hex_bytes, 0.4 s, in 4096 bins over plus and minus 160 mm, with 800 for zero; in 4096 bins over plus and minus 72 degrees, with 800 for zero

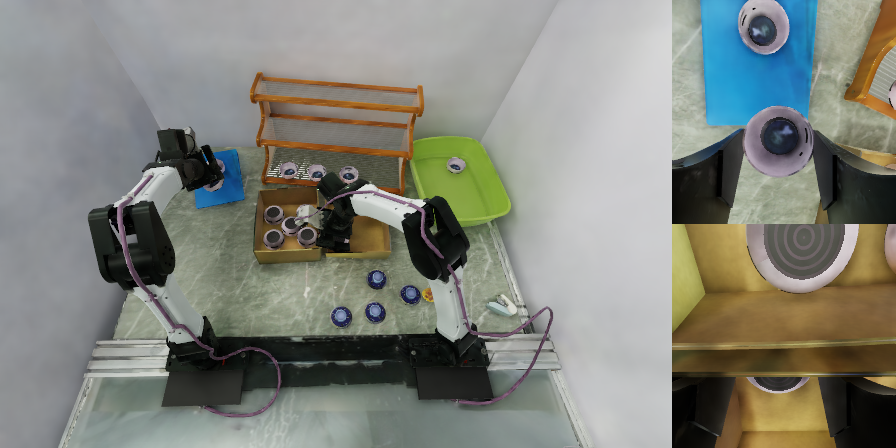R 23 828 458, -32 95 1, -2 -2 100, 75. L -367 729 612, -3 70 71, 93 -23 28, 64. Camera 854, 2 85 53, 100 -2 0

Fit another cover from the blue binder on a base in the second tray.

9057F74B576F97B87628050BC5061467465669F6FC
